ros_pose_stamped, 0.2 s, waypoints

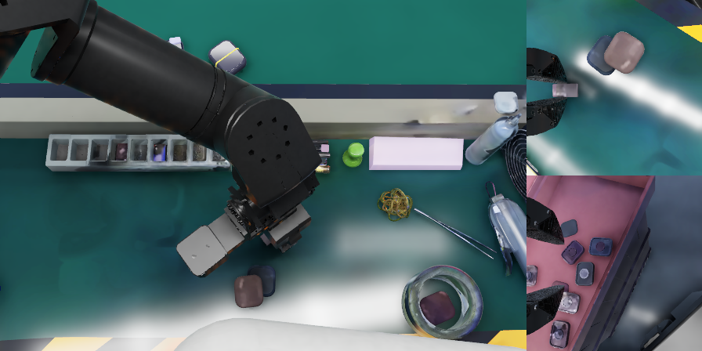R 28 -503 -174, -2 -25 -97, 70 69 -19, 52. L 313 92 14, 1 0 -100, 56 83 0, 17. Camera 141 47 864, 28 10 -95, 34 -94 0
right_pose: {position: {x: 0.0276, y: -0.5026, z: -0.1736}, orientation: {x: 0.377, y: 0.917, z: -0.121, w: 0.036}}
right_gripper: {position: 0.0524}
left_pose: {position: {x: 0.3130, y: 0.0917, z: 0.0138}, orientation: {x: 0.290, y: 0.957, z: -0.001, w: 0.003}}
left_gripper: {position: 0.0168}

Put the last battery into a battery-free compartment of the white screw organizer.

right_pose: {position: {x: 0.0836, y: -0.4626, z: -0.1455}, orientation: {x: 0.373, y: 0.920, z: -0.112, w: 0.040}}
right_gripper: {position: 0.0536}
left_pose: {position: {x: 0.3129, y: 0.0928, z: 0.0173}, orientation: {x: 0.287, y: 0.958, z: 0.000, w: -0.001}}
left_gripper: {position: 0.0090}
